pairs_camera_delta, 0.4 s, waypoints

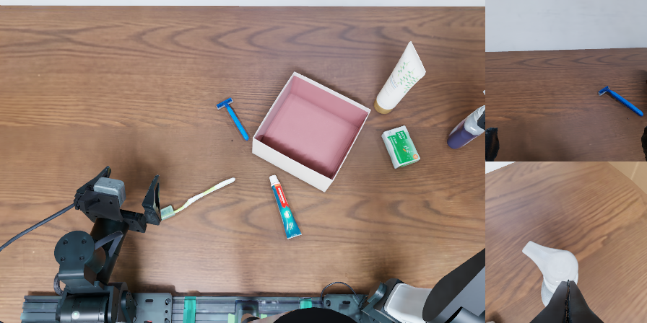R 502 -96 763, 42 -38 82, 83 52 -19, 1. L -205 30 754, 21 -86 47, 98 17 -13, 94. Camera 895, 0 -33 -94

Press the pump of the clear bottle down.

R: position x=-1 y=-4 z=+0 rotation rx=+0.7 ry=-0.2 rz=-0.5 grip=+1 | L: position x=+0 y=+0 z=+0
